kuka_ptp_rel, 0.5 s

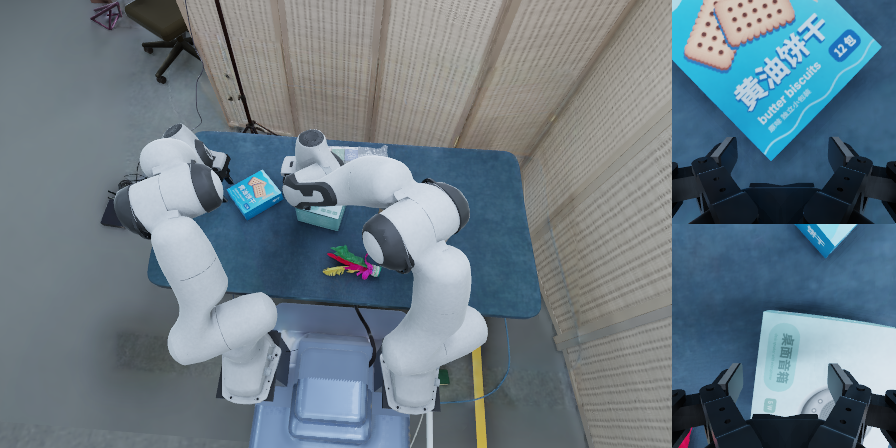R joints 23 20 12 -118 -2 141 -94, 498 102 144, 3 7 -100, 99 -10 3, 70. L joints 26 33 -5 -109 -16 132 84, 564 426 52, -4 -29 -96, -100 9 2, 75. Camera -180 -25 1255, 46 2 -89, 6 -100 0

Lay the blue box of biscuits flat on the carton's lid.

R: PTP_REL {A1 0.62, A2 8.74, A3 1.78, A4 10.47, A5 0.98, A6 0.87, A7 0.22}
R: GRIP(75.2)
L: PTP_REL {A1 -0.09, A2 1.24, A3 -0.16, A4 0.03, A5 -0.12, A6 1.17, A7 0.12}
